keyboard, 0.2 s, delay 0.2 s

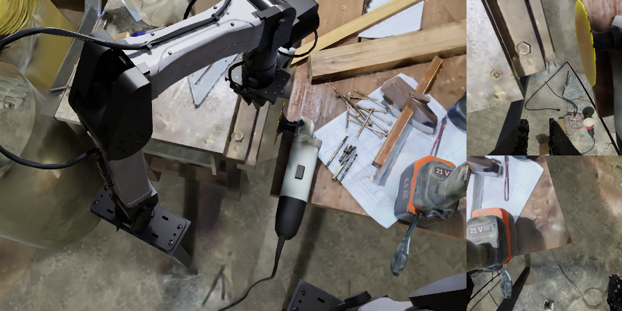R 480 499 139, 19 90 40, 89 2 -46, 94. L 43 658 381, 0 100 0, 86 0 -51, 17. Camera 801, 0 93 37, 100 0 0

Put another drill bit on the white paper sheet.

L> a27 f7 w2 q1 z3
